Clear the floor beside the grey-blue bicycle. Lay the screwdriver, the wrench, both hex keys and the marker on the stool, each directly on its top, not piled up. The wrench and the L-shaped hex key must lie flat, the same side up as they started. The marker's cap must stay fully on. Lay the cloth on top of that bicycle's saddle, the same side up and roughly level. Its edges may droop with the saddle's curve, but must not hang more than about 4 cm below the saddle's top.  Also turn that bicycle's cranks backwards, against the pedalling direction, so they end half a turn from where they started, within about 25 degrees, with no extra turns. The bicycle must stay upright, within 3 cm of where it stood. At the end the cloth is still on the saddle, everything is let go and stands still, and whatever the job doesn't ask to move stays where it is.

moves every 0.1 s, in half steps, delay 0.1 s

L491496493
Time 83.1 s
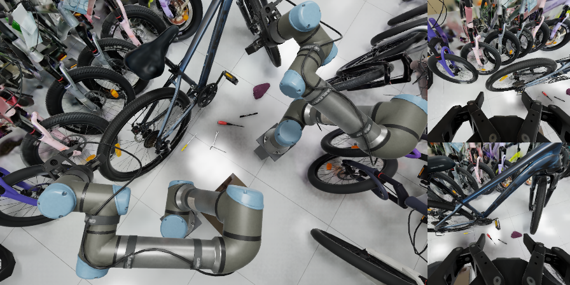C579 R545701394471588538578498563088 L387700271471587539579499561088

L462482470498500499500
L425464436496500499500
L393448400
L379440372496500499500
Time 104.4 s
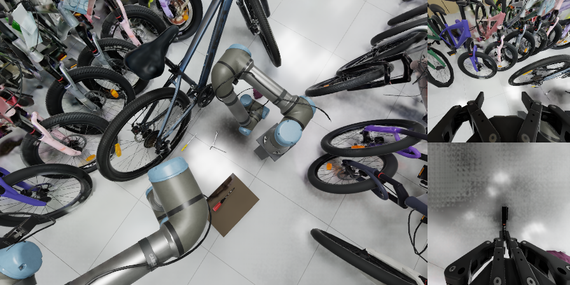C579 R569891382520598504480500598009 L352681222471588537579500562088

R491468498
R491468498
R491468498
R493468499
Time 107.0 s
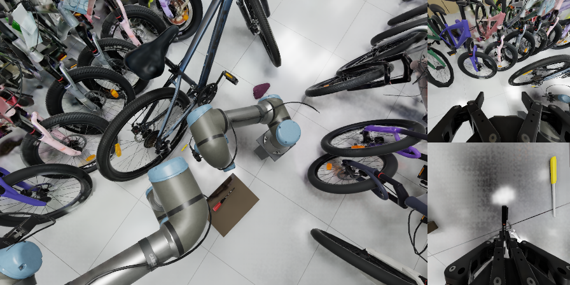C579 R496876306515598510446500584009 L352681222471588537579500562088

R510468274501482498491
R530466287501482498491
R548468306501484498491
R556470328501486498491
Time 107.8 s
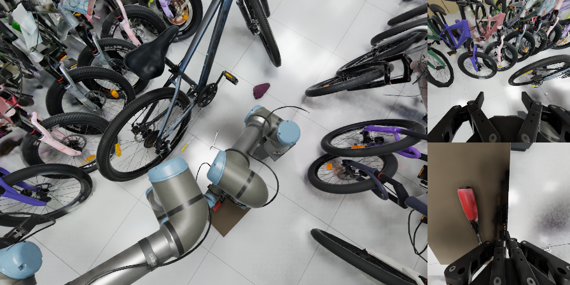C579 R509867241515598514431500573009 L352681222471588537579500562088

R510494477
R503496492
R500498497
R500498497
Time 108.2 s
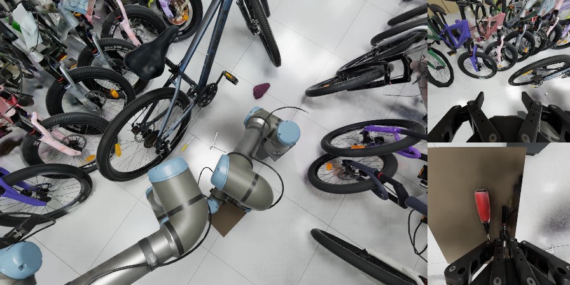C579 R511866236515598515430500572009 L352681222471588537579500562088

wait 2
R500506497
R498514499
R498520499
R500522500
R502518501
R502514501
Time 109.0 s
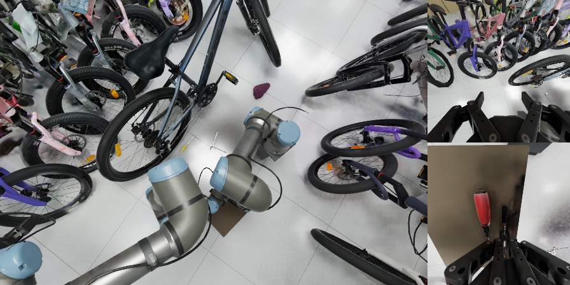C579 R511869236515598515430500572009 L352681222471588537579500562088

R502508501
R500506500
R500502500500500500517
R500502500500500500517
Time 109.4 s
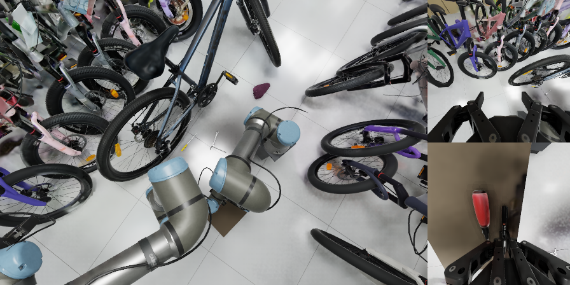C579 R511870236515598515430500572009 L352681222471588537579500562088

R502490501500500500517
R502478501500500500505
R502468501
R500466500
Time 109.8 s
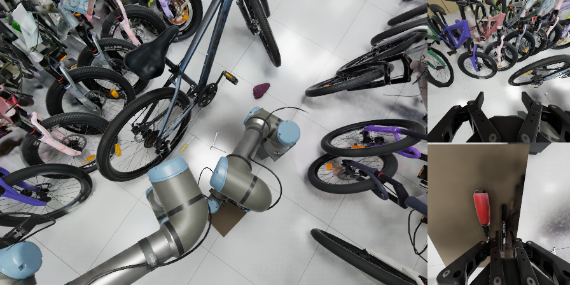C579 R511868236515598514430500572026 L352681222471588537579500562088

R500466500500500500510
R500466500500500500510
R502468501500500500509
R502468501
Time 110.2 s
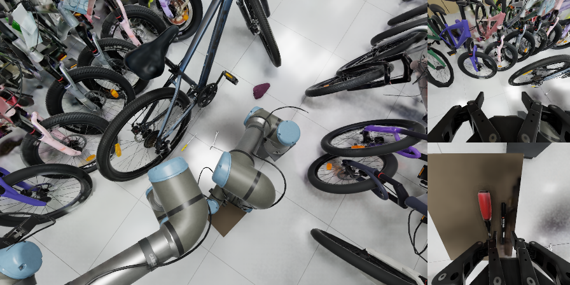C579 R511862236515598514430500572036 L352681222471588537579500562088

R502468501
R500466500
R500466500
R500466500
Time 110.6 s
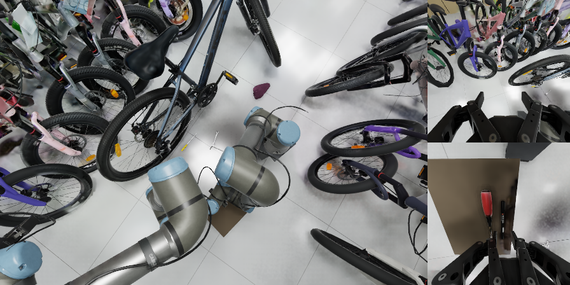C579 R511856236515598514430500572036 L352681222471588537579500562088

R502480501
R502492501
hold
hold
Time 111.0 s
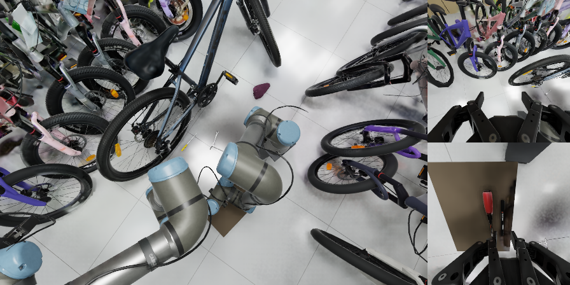C579 R511852236515598514430500572036 L352681222471588537579500562088

hold
R489504507
R460516525503494502500
R418532553508488506500
R382548585511482509500
R357560617515480510500
R347568649518476509500
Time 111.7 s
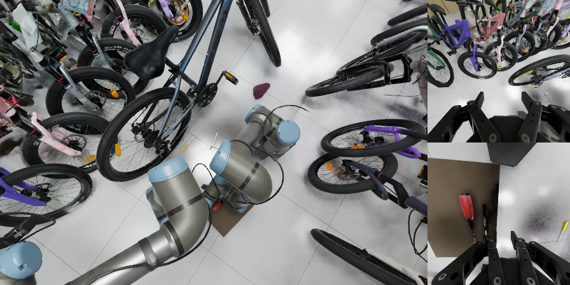C579 R496858247510598520425494566036 L352681222471588537579500562088

R348570673523474506500
R360570690524474501500
R379566695525476497500
R405558692525478494500
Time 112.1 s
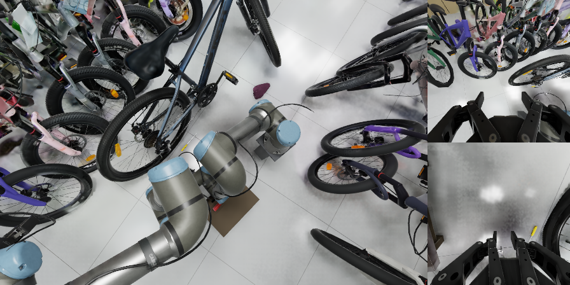C579 R469871278503594534416484551036 L352681222471588537579500562088

R429548671522482492500
R454538637516486492500
R474524589509492495500
R488510541505496497500
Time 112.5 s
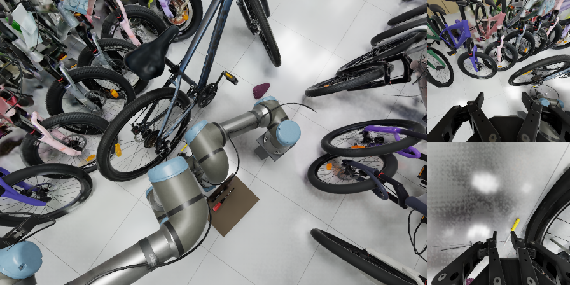C579 R457879307502589546410482540036 L352681222471588537579500562088

R496502512
hold
hold
hold
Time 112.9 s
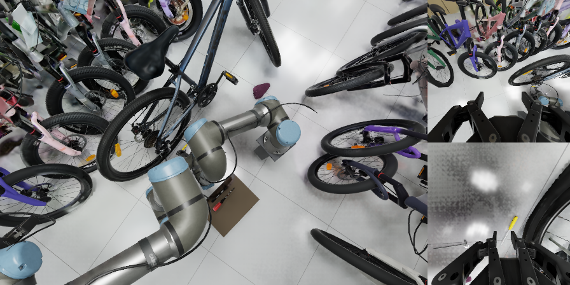C579 R456880310503588547409482539036 L352681222471588537579500562088

R498510509
R496518515502502501500
R491520521
R488516521
R487516523
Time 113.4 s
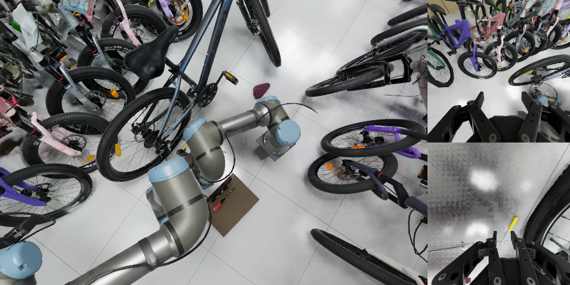C579 R456883312503588548410482539036 L352681222471588537579500562088

R487516523
R484516523500502500500
R484514523
R486516524
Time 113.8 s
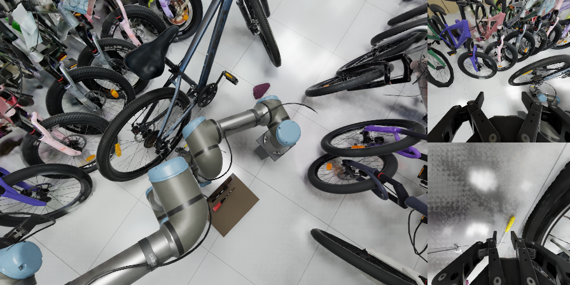C579 R453886316503588548410482540036 L352681222471588537579500562088

R489516524
R488518521
R492520519500502500500
R495524519
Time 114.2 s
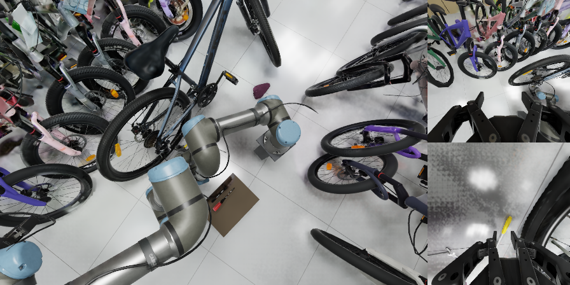C579 R451889320503588548410482540036 L352681222471588537579500562088

R499526517
R499520512
R499512507
R499506504
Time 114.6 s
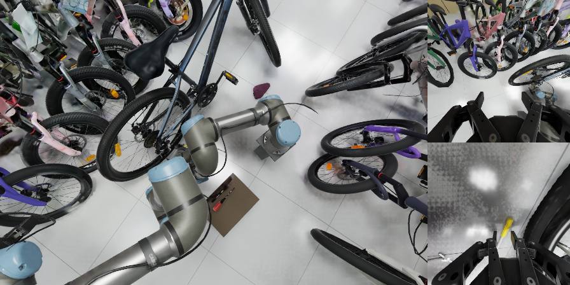C579 R451893323504588548410482541036 L352681222471588537579500562088

R499504504
hold
hold
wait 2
R500502500500500500488
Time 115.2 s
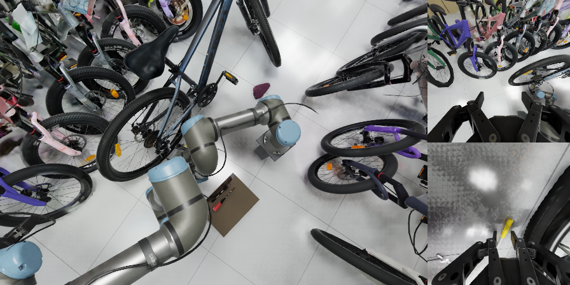C579 R451893323504588548411482541036 L352681222471588537579500562088

R500502500500500500488
R500502500499500502466
R500500500499500502476
R500500500500500500478
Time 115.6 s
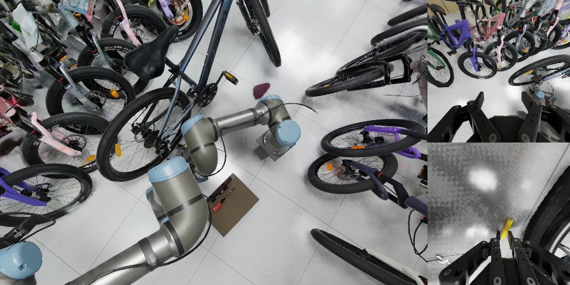C579 R450893323503588547411481541017 L352681222471588537579500562088

R501500498501500498490
R499490494500500500490
R499482489500500500490
R497474485
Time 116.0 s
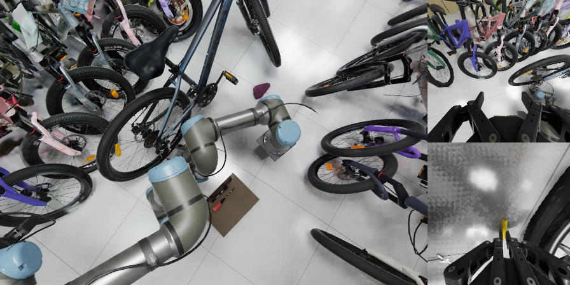C579 R451893323504588548411482541011 L352681222471588537579500562088

R499472482
R505474481
R508478481
R509480479
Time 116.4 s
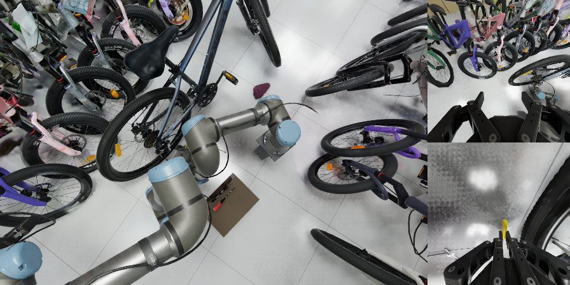C579 R451888320504588548411482541011 L352681222471588537579500562088

R510480477
R511480476
R511480476
R510480477
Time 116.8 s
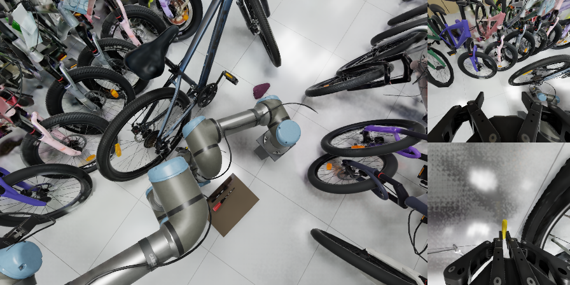C579 R453885316504588548411482541011 L352681222471588537579500562088

R512480479
R512482479
R513480477
R507488485
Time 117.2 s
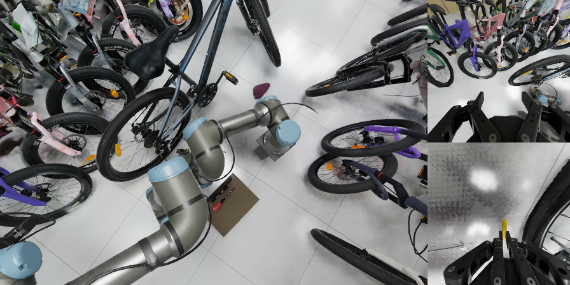C579 R455882313504588548411482541011 L352681222471588537579500562088

R503492492
hold
hold
R505490481497502500490
R524468437496504502490
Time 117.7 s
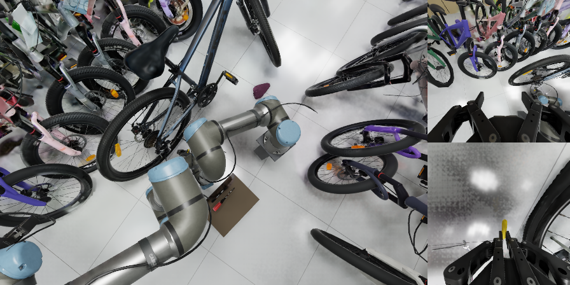C579 R456881311504588548411482541011 L352681222471588537579500562088

R555438378492506504490
R591410332490508503490
R628392315490512503490
R657386320492514501490
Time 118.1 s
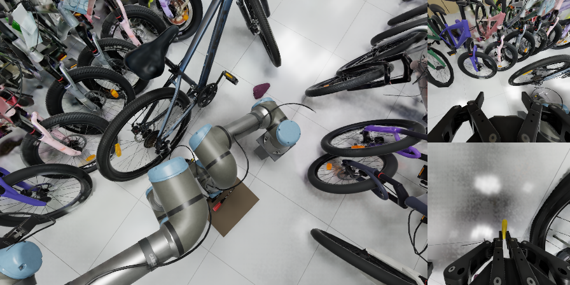C579 R468869289505590543413483545011 L352681222471588537579500562088

R671390347494514501490
R667404382496512499490
R640424422498510499490
R593452456500508497490
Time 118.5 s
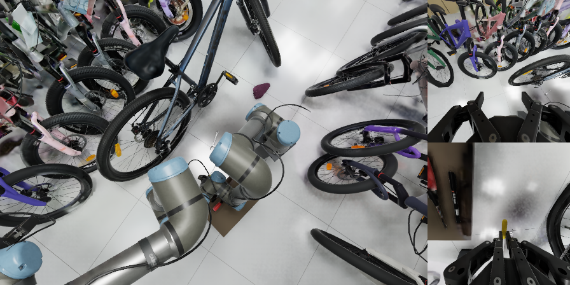C579 R497850263508591540417484553011 L352681222471588537579500562088

R542478482
R511494496
hold
hold
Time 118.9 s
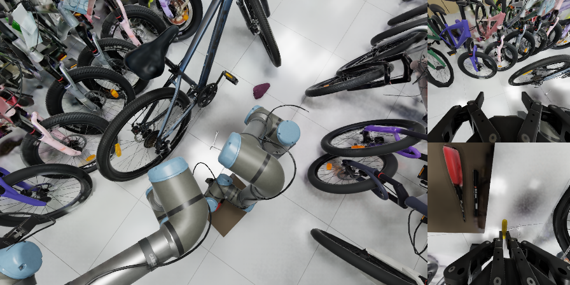C579 R506846259510591539418485555011 L352681222471588537579500562088

hold
R503504480
R512518430500504500490
R531538364501510498490
R557554311504514498490
R585564285507518498490
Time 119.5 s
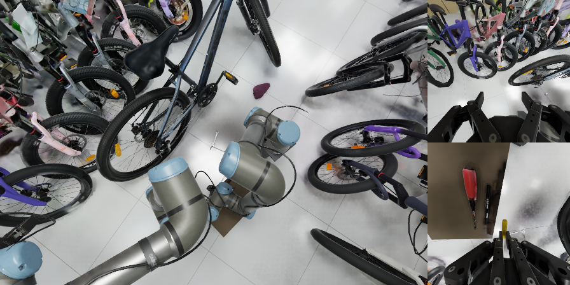C579 R509850243512591539420485558011 L352681222471588537579500562088

R608568285510518497490
R618564308510518497490
R610552350508512499490
R577534405506508499490
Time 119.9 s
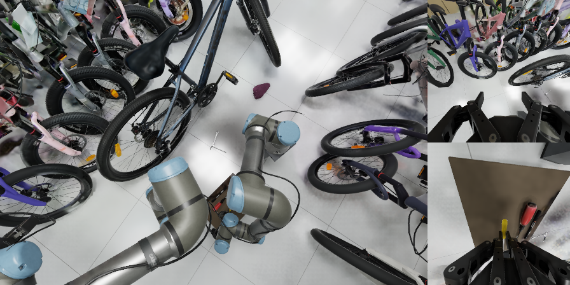C579 R528861206517589542427483566011 L352681222471588537579500562088

R537518460
R509506492
hold
hold
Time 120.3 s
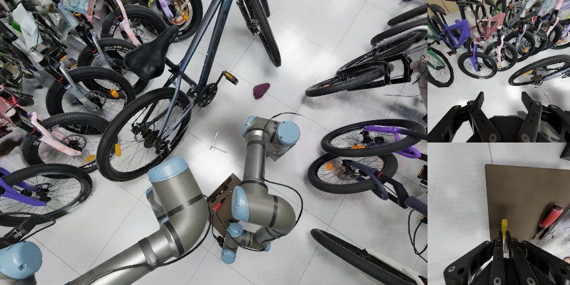C579 R535864198518588544428482567011 L352681222471588537579500562088

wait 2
R500510500
R500516500
R500520500
R498518499
R498514499
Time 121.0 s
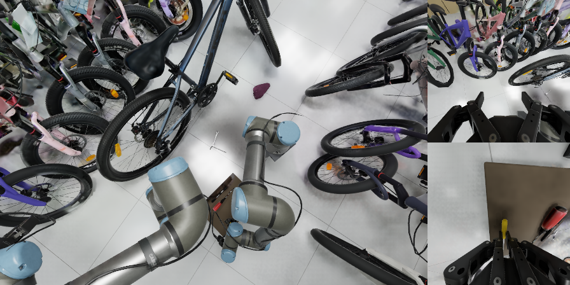C579 R535867198519588544428482567011 L352681222471588537579500562088

R500510497
R498508499
R498506499
R498504499
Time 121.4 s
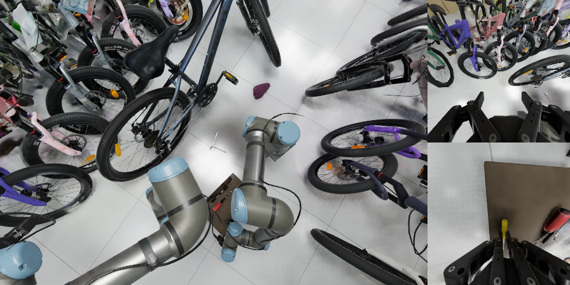C579 R535869198519588544428482567011 L352681222471588537579500562088

R498500499500500500517
R498500499500500500517
R500488500500500500517
R500476500500500500506
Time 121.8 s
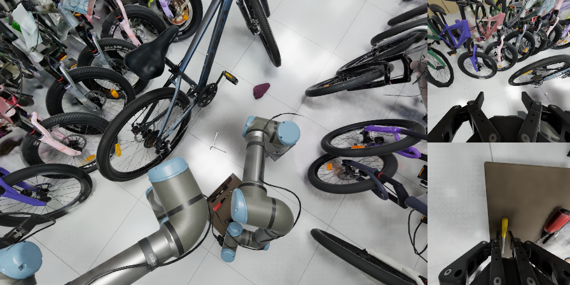C579 R535869198519588544428482567025 L352681222471588537579500562088

R500466500
R500464500
R500478500
R500488500
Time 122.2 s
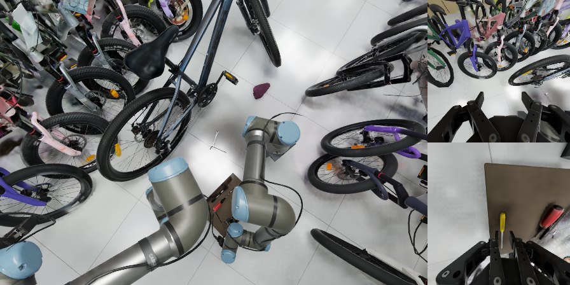C579 R535864198519588544428482567028 L352681222471588537579500562088

hold
hold
R490498515499504502500
R470498561496514502500
R447496619493528502500
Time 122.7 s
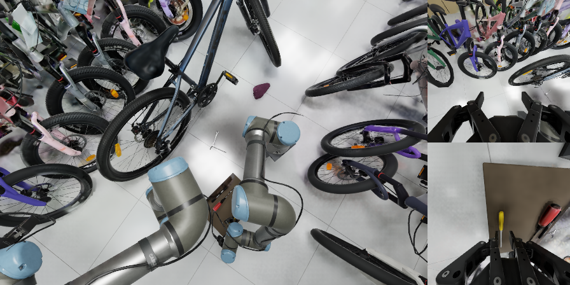C579 R534864200519588543429482568028 L352681222471588537579500562088

R437490667490536503500
R449486681490538503500
R467482665492534504500
R483486612496524502500
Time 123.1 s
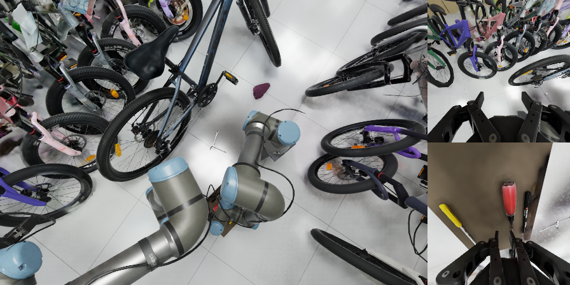C579 R524862229526591534446485583028 L352681222471588537579500562088

R493492551499512502500
R499498512
hold
hold
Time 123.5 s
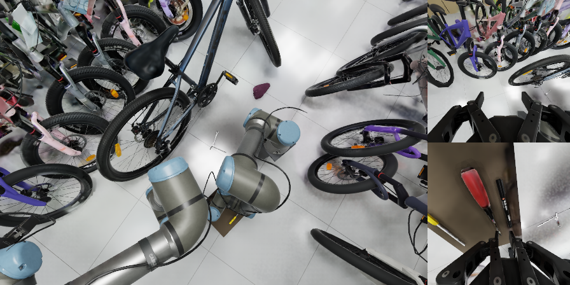C579 R523861239527591531453485587028 L352681222471588537579500562088

hold
R492502507497504500500
R473514535496514502500
R445530576493528502500
R426546623492542504500
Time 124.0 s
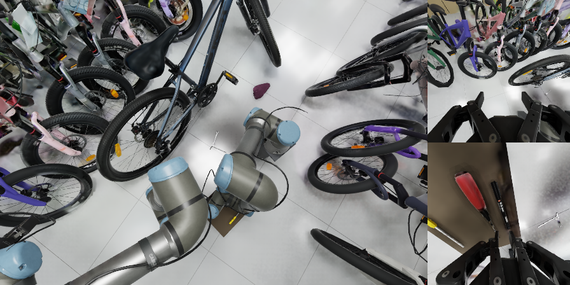C579 R520862242528592527457487589028 L352681222471588537579500562088

R420552656489552507500
R427554684490558510500
R442554703489564511500
R464550711490566513500
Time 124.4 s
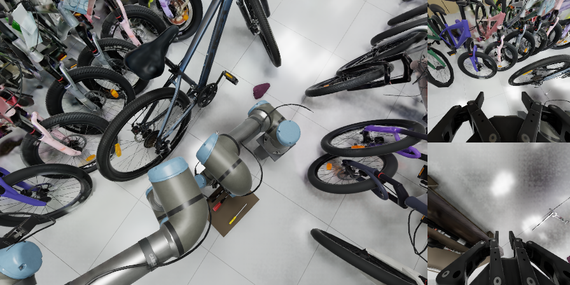C579 R506871271530595511489492599028 L352681222471588537579500562088

R490542703492564514500
R509532685493558512500
R522524657494550511500
R526516619497538508500
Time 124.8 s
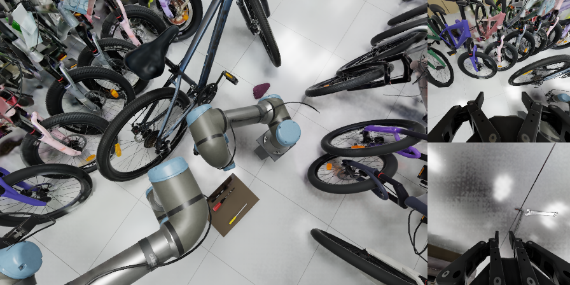C579 R503878306523597495528498596028 L352681222471588537579500562088

R520510572499524504500
R511506531499510502500
R504504508
hold
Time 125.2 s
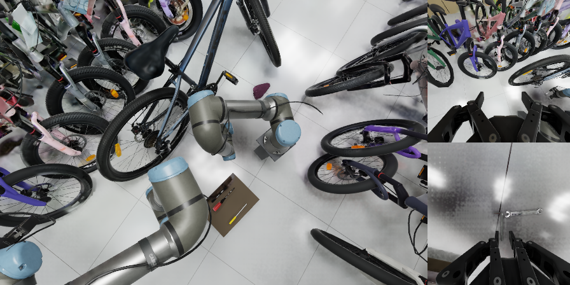C579 R506880319519598491542500591028 L352681222471588537579500562088

hold
hold
R504512498500502500500
R505522497500504500500
R507530495500506500500
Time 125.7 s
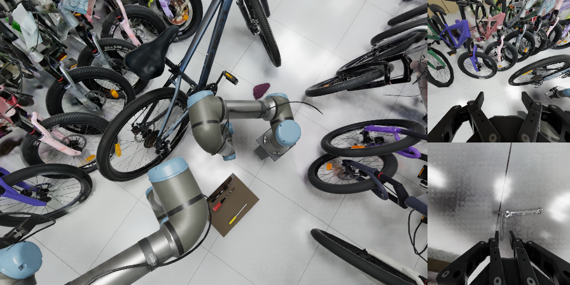C579 R507881319519598491542500591028 L352681222471588537579500562088

R505530494500506500500
R505530494500506500500
R505528494500506500500
R504518495
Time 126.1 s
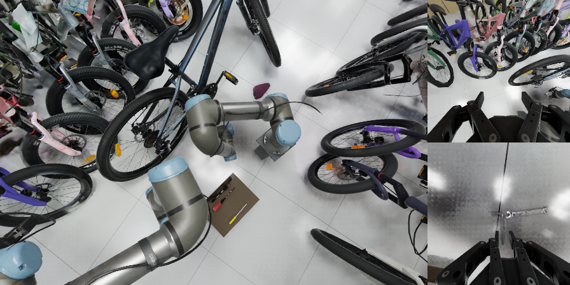C579 R508886318519598490546500589028 L352681222471588537579500562088

R504518495
R501518496500502500500
R502520497
R502518497
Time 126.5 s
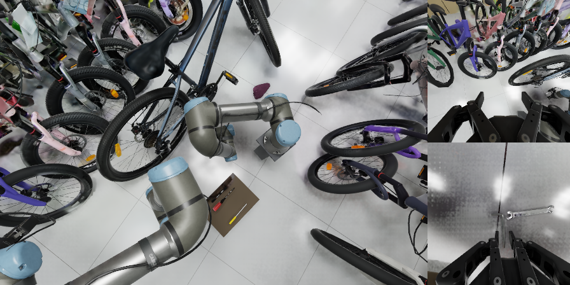C579 R509890317519598490547500588028 L352681222471588537579500562088

R502518497
R501518496
R501514496
R502510497
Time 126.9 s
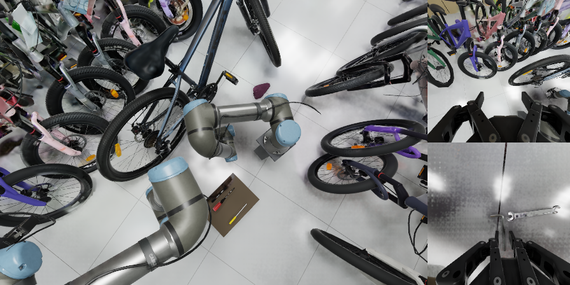C579 R509893317519598490548500588028 L352681222471588537579500562088

R501510498
R500506500
R498504499
hold
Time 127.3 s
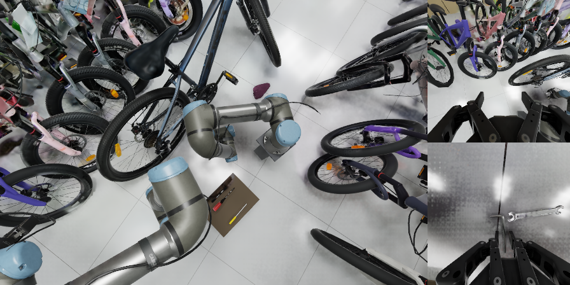C579 R510894317519598490548500588028 L352681222471588537579500562088

hold
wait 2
R498500499500502500473
R500500500500502500473
R500500500500502500475
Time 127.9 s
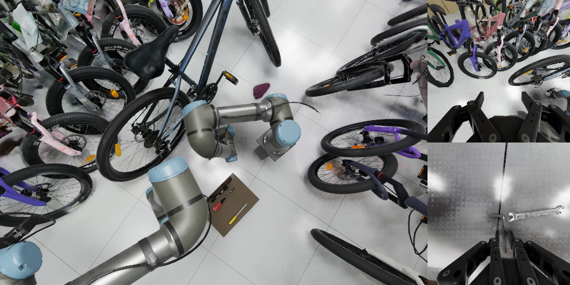C579 R509894317518598490548500588017 L352681222471588537579500562088

R500500500500500500492
R499492502
R499484502
R496476502
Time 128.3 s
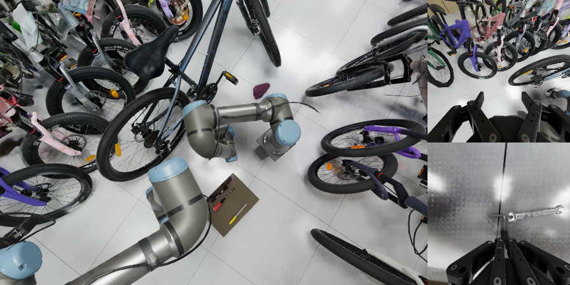C579 R509894316518598490548500588005 L352681222471588537579500562088

R495474503
R495482503
R499492502
hold
